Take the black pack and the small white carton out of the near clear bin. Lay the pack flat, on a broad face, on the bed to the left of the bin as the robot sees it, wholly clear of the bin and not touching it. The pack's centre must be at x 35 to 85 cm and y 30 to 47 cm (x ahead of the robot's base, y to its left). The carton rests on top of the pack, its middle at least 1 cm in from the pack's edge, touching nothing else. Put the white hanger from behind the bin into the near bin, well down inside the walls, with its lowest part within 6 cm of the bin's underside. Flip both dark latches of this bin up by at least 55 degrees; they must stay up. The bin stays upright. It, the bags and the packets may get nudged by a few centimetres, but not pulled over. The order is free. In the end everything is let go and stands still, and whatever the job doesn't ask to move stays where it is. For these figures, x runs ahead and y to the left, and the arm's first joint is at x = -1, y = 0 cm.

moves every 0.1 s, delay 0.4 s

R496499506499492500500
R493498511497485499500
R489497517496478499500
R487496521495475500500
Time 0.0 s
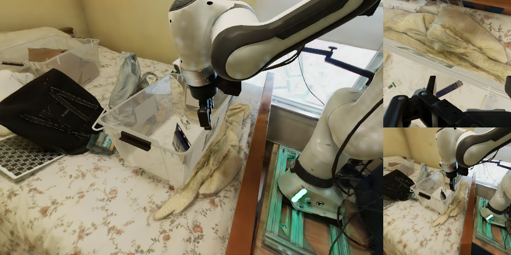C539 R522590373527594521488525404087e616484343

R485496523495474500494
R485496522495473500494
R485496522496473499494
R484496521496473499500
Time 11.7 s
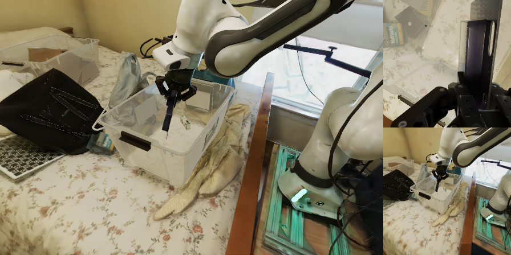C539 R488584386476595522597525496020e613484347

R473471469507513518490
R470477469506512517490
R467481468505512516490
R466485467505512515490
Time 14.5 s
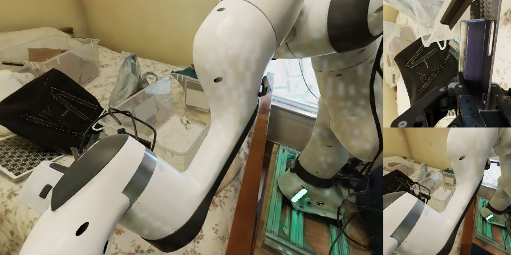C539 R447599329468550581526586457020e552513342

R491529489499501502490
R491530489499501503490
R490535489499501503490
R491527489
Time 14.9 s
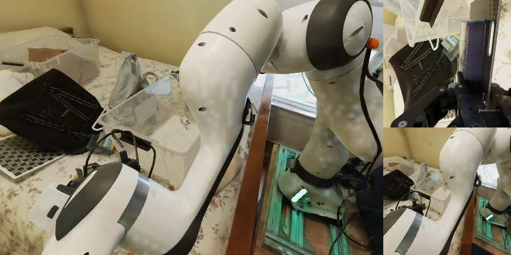C539 R446611328469548582524587458020e547520340

R490530488499501502490
R489532488499502503490
R489536488499502503490
R490528489499501503490
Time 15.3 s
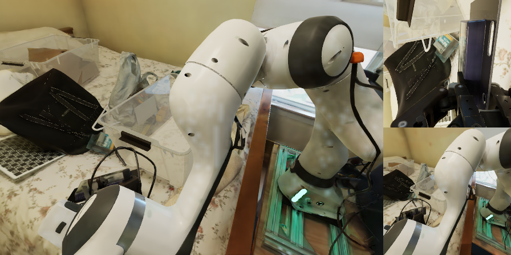C539 R446623328470547583521588458020e543527337

R490531489498501502490
R489532489498502502490
R489533489498502503490
R489529489498501503490
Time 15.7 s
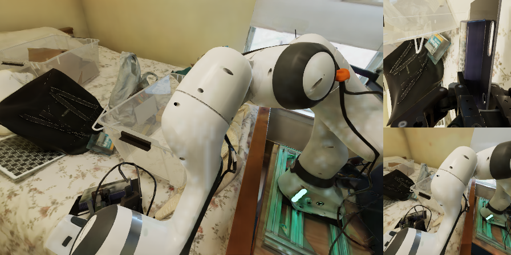C539 R445634327471546584519589458020e540535334

R489526489
R490520490
R490516490
R490512490
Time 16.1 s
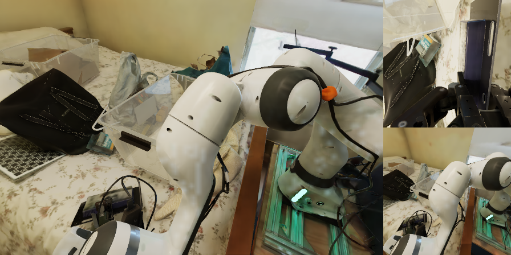C539 R445645327472544585516590459020e538544331

R490509490497499500490
R490506490497499500490
R490505490497498500490
R490505490497498500490
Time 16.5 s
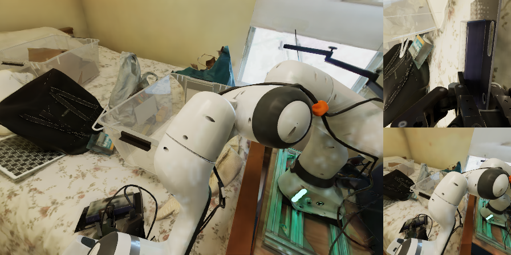C539 R445653326473543586515590459020e537551328

R491506490497498500490
R491505490497498500490
R490503490497498500490
R490500490496498501490
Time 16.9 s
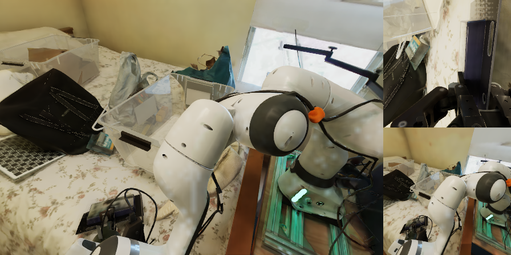C539 R445657326473543586515590459020e536555327

R490497490496498501490
R490496491496498501490
R491496490496498500490
R491496490496497500490
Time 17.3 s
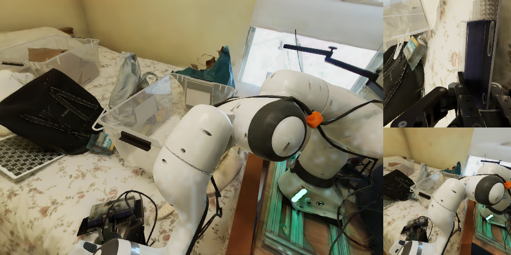C539 R445659326473543586515590460020e536557327

R492497491497497500490
R495497494498498499490
R498497497
R499497499
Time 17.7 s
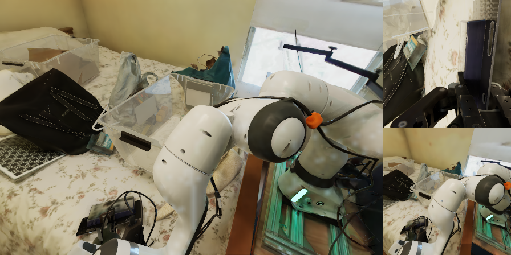C539 R444659326473543586514590459020e536557327

R500498500
R501498501
R502499501
R502499501
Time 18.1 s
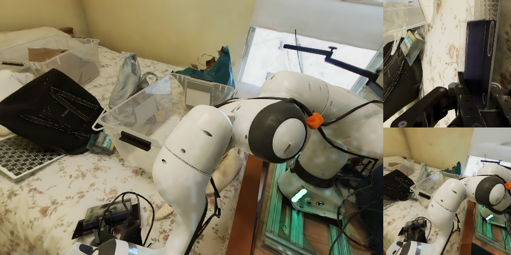C539 R442659324471545585514589457020e536557326

R502500501
R503500501
R503501501
R503501501
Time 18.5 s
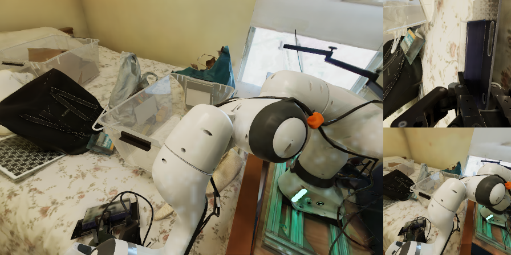C539 R442658323471545584515589458020e536557326

R503500501
R502500501
hold
hold
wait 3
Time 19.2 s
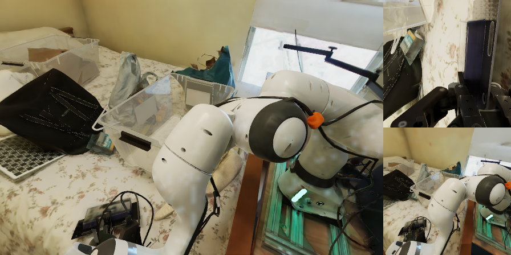C539 R442659324472545585515589458020e536557326

hold
hold
R500501500499500501516
R500501500499500501516
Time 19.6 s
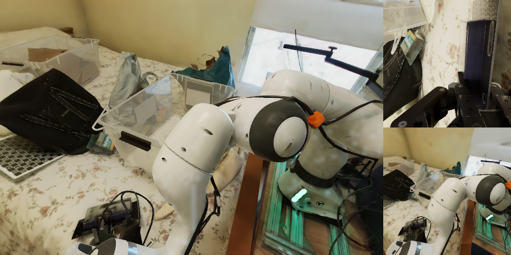C539 R442658324472545585516589458020e537556326

R500500500499500501516
R500501500500500501508
hold
R500502500
hold
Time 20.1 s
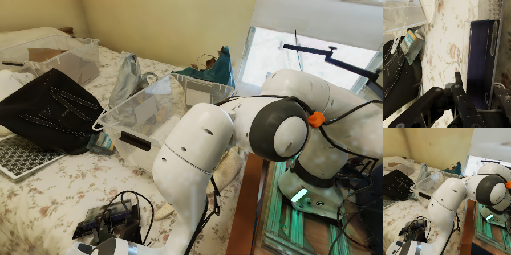C539 R442658324471545584516589458032e537556326

hold
hold
hold
hold
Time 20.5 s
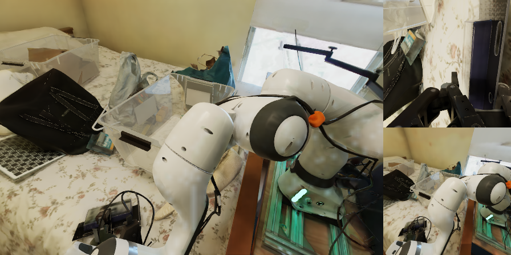C539 R442658324471545584515589457036e537556326

R504500487
R509500473
R513499460
R517499452
R519496451
R520494454501504499500
